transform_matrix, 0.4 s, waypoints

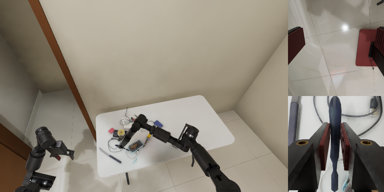R 485 99 66, 8 38 -92, 91 -41 -9, 14. L 369 465 143, -2 0 -100, 2 -100 0, 84. Camera -57 -56 1200, 70 -4 -72, -4 -100 1
right matrix: 0.415 0.906 0.082 0.485 0.828 -0.414 0.378 0.099 0.377 -0.089 -0.922 0.066; gripper: 0.014
left matrix: 1.000 0.018 -0.015 0.369 0.018 -1.000 -0.003 0.465 -0.015 0.003 -1.000 0.143; gripper: 0.084

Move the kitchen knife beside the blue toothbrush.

right matrix: 0.348 0.931 0.107 0.402 0.867 -0.363 0.342 0.194 0.357 -0.027 -0.934 0.062; gripper: 0.010
left matrix: 1.000 0.017 -0.015 0.369 0.017 -1.000 -0.002 0.465 -0.015 0.002 -1.000 0.143; gripper: 0.085
